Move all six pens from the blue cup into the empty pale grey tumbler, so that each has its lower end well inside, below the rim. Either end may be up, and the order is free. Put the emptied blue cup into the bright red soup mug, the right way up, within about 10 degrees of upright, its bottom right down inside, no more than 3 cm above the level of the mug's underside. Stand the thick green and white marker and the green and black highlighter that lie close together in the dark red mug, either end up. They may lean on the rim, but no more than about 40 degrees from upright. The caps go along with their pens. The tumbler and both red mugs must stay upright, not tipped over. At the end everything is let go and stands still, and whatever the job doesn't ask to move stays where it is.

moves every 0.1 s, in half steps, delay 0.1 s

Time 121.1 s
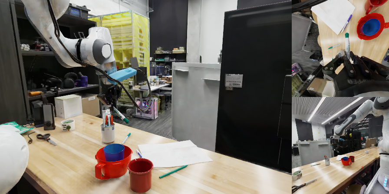C512 R464559442506597522437521425017e427456322

R569492360529532542490
R570492364529532542490
R569492368532532541490
R569492373532532541490
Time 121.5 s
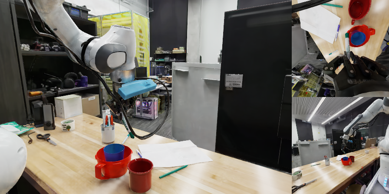C512 R477561418490594534419512443017e427455304

R565488386531530536490
R559484399530528534490
R543478427523518528490
R531474453519512520490
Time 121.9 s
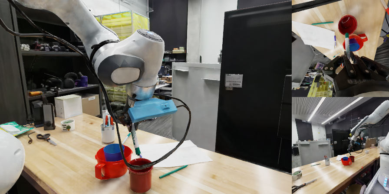C512 R487564399481586547408502460017e426457291

R520470483515504513490
R512470502511498505490
R509470511508494502490
R510470516506494500490
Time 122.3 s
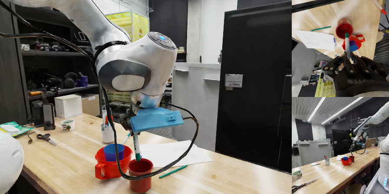C512 R488564395479583551407498464017e426458287

R510470516506494500490
R512470516506494500490
R512472514506494500490
R514476510504496499490
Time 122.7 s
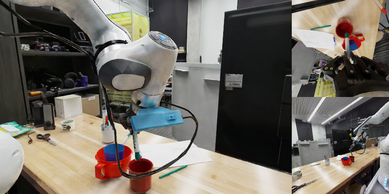C512 R488562396478582553407499463017e426458287

R511488505
R508498502
R504504499
R502508499
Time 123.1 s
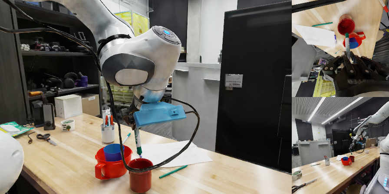C512 R489560397478581554408500462017e426458287

R502508499
R502508499
R502506499
hold
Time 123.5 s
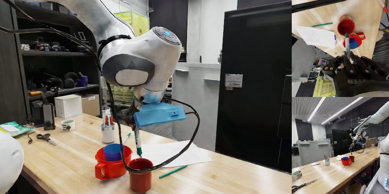C512 R489561397477582553408499462017e426458287

hold
hold
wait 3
R509510498505500510490
R520520497511502518490
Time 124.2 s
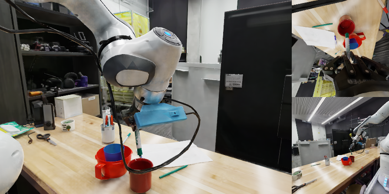C512 R489561397477581553408499462017e427458288

R533554493519504533490
R544584492525504543490
R546608493521504540490
R548624493514502531490
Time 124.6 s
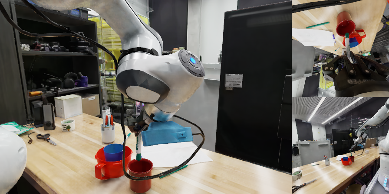C512 R493568395463565567408485464017e435457299

R540612499504498516490
R530598505496496505490
R517584507490494499490
R507568506490494499490
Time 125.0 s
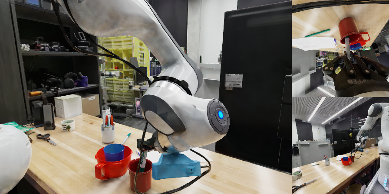C512 R497582394460559570409480464017e442458323

R501544502494496500490
R498524499
R498510499
R496502499
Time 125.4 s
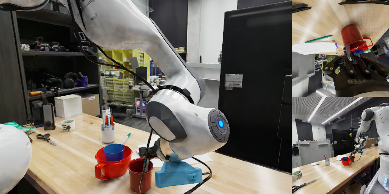C512 R498587395459561568409480464017e443461334

R496500499
R494500498
R494500498
R495502496
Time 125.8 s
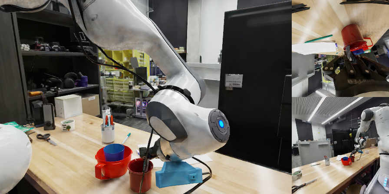C512 R498587395459560568409480463017e443461335

R497502497
R497502497
R497502497
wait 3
R499500498498500501517
R499500498499500502517
R499500498499500502517
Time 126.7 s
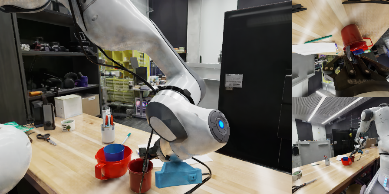C512 R498587395459560568409479464024e443461335

R499500498500498500510
hold
hold
hold
hold
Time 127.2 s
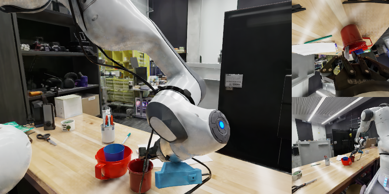C512 R498587395458560568409479463034e443461335

hold
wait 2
R509478492
R517456484
R533418493494512507500
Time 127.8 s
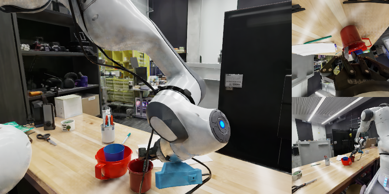C512 R498587394458561567410479462034e443461334

R546386506488524513500
R543392552476544526500
R533414593465560533500
R517444624456570541500
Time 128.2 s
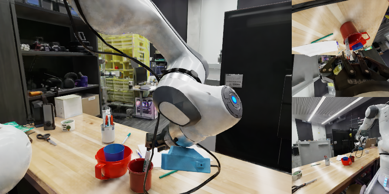C512 R505574396461564566409464481034e442458324

R507470638449572545500
R505486643444572546500
R509494643443574545500
R510506647441576545500
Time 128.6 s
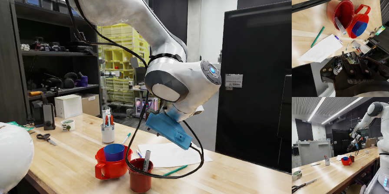C512 R504568415465571561422442523034e439458326

R511516652441578545500
R502530661439578544500
R495538672439578544500
R483546681441574543500
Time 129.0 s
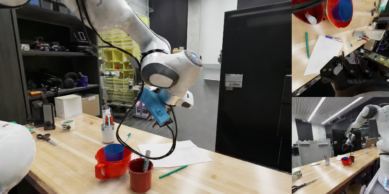C512 R503569433467579552449439561034e437462339

R472552684445572544500
R468556685446570542500
R463558685448568543500
R459556686449568543500
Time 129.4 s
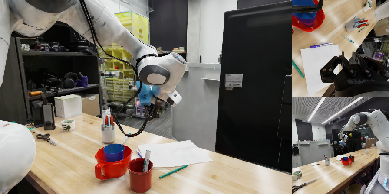C512 R495575461464585539494456590034e436475362

R457556685450568541500
R447556678453564540500
R433556674455560539500
R411558663459556538500
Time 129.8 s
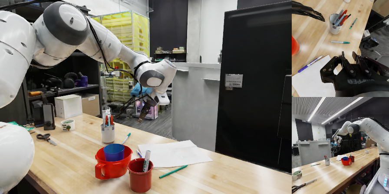C512 R486583484457585530532483593034e438493377

R395560654464552535500
R378560637472544531500
R363558624477538527500
R359550602481532521500
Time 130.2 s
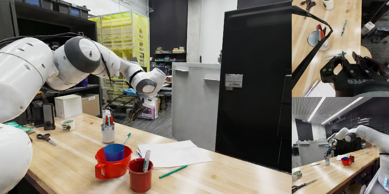C512 R470593502451583526554505584034e440509385

R361542588484526518500
R389530571490522512500
R413520560493518508500
R447508545498514506500
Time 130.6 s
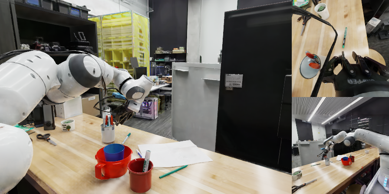C512 R452600510447582523560517578034e438518388

R471500535501510502500
R485494531503508503500
R488492528506508502500
R488492526506506502500
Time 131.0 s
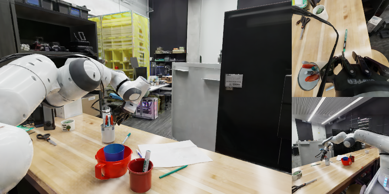C512 R450601511447582523561518577034e437521389

R486494525505506504500
R485496521503506503500
R489498516
R493500508
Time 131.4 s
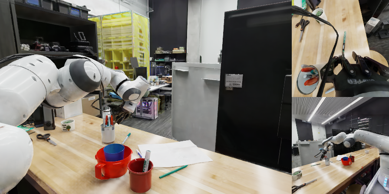C512 R449600514447581526563518575034e437521389

R497500503
hold
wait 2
R482510499502498499500
R465522498507498498500
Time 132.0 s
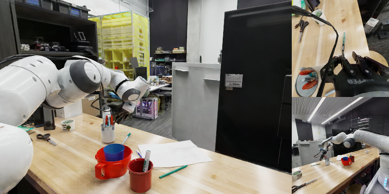C512 R448600515447580526564517575034e436522390

R453534496
R447542490502496499500
R459540484
R475534484
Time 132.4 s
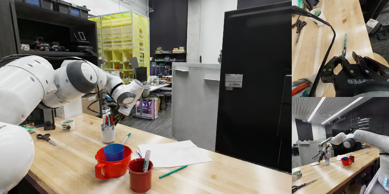C512 R441606516448581528564516575034e433522390

R493530483498498501500
R501530484
R504522487
R503514489
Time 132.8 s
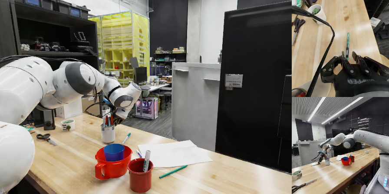C512 R440610515448581526564517575034e432523390

R504504493
R505504491
R505504491
R503504490
R503504490
R503504490
R503504490
